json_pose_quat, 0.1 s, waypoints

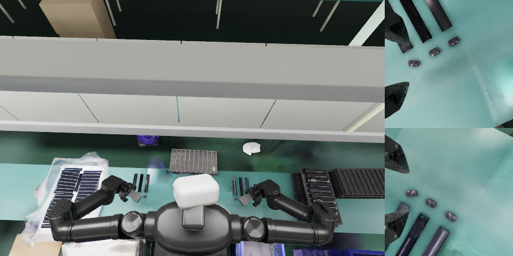R 226 -380 43, 0 0 -100, 86 50 0, 59. L 227 415 45, 0 0 -100, -87 50 0, 60. Camera -83 7 1436, 52 1 -85, 3 -100 1
{"right": {"position": [0.226, -0.380, 0.043], "rotation": [0.002, -0.498, -0.867, 0.000], "gripper": 0.059}, "left": {"position": [0.227, 0.415, 0.045], "rotation": [0.003, -0.500, 0.866, 0.000], "gripper": 0.060}}

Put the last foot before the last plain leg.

{"right": {"position": [0.263, -0.424, 0.084], "rotation": [-0.003, -0.554, -0.833, 0.012], "gripper": 0.060}, "left": {"position": [0.227, 0.416, 0.044], "rotation": [0.002, -0.502, 0.865, 0.002], "gripper": 0.059}}
